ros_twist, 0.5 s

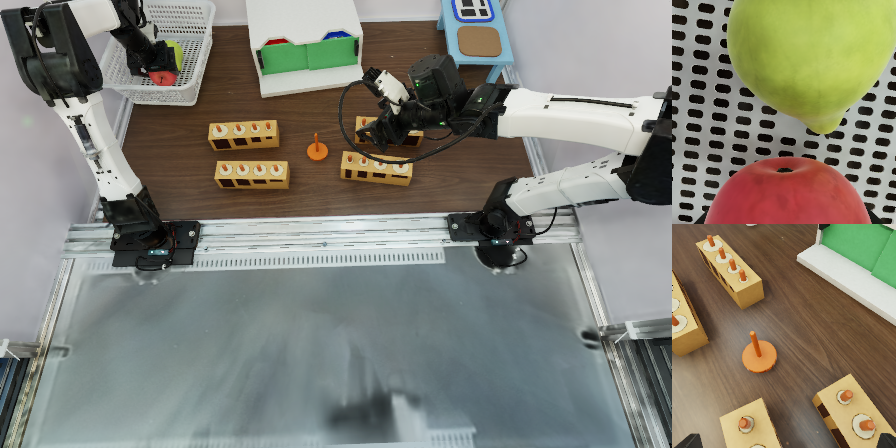R 198 -116 171, 45 66 -60, 83 -56 0, 88. L 486 451 52, 32 3 -95, 10 -99 0, 69. Camera -291 -23 746, 39 -1 -92, -3 -100 0

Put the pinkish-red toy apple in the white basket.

right_twist: {linear: {x: 0.000, y: 0.000, z: 0.000}, angular: {x: 0.00, y: 0.00, z: 0.00}}
right_gripper: {position: 0.089}
left_twist: {linear: {x: 0.001, y: 0.000, z: 0.000}, angular: {x: -0.01, y: -0.01, z: 0.00}}
left_gripper: {position: 0.089}
